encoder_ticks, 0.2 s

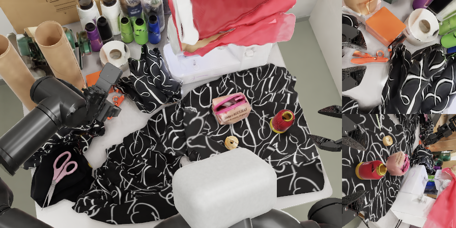R joints 24 -32 -36 -105 -15 11 79, 350 -373 124, 50 73 -47, 82 -57 0, 78. L joints -77 56 -85 -101 86 58 15, 509 220 69, 38 -19 -91, -64 -76 -11, 30. Camera -12 96 1305, 35 -5 -93, -13 -99 0
2318,1680,1643,854,1874,2172,2952,78,1175,2688,1076,895,3029,2709,2223,30

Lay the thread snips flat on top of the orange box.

2318,1680,1643,854,1874,2172,2952,78,1193,2645,1062,950,2994,2682,2202,32
